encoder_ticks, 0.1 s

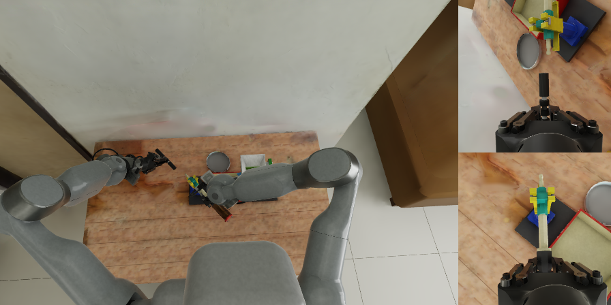R joints 48 73 -98 108 145 -25 37, 411 43 113, 20 19 -96, 67 -74 -1, 25. L joints 117 54 -39 -93 -12 -16 -11, 576 228 150, 45 -50 -73, -50 54 -68, 15. Camera 48 -18 1272, 44 -2 -90, -4 -100 0
2591,2877,930,3282,3703,1769,2464,25,3379,2661,1608,987,1906,1863,1922,15

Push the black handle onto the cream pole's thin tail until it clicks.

2591,2877,930,3282,3703,1769,2464,0,3405,2670,1597,1003,1904,1869,1915,0
